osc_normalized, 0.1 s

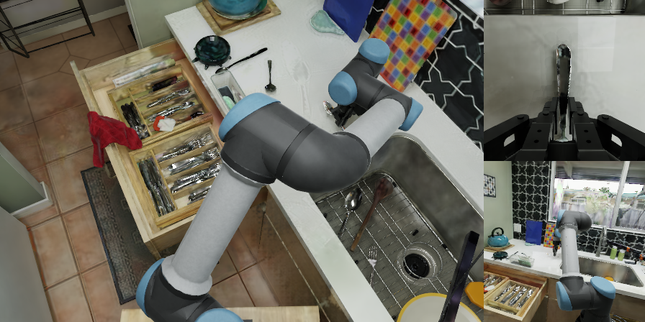R 652 -369 42, -4 9 -100, -43 90 9, 10. Camera -91 -41 1058, 51 -1 -86, -2 -100 0

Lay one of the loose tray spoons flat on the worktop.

[0.001, -0.001, -0.012, 0.000, 0.000, 0.000, 1.00]
